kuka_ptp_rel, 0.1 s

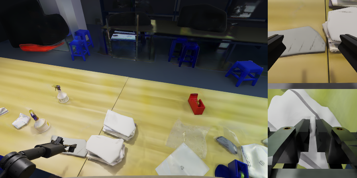R joints -139 49 141 -86 48 72 55, 154 -806 98, 0 -25 -97, -100 3 -1, 9. L joints -72 -71 109 -119 -3 60 -12, 493 406 188, 57 -15 -81, -26 -97 0, 78. Torso joints 355. Base. Camera 118 1 962, 75 0 -66, -1 -100 -1

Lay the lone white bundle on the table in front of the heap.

R: PTP_REL {A1 0.64, A2 0.16, A3 -0.86, A4 0.87, A5 -0.41, A6 -0.88, A7 -0.18}
R: GRIP(0.0)
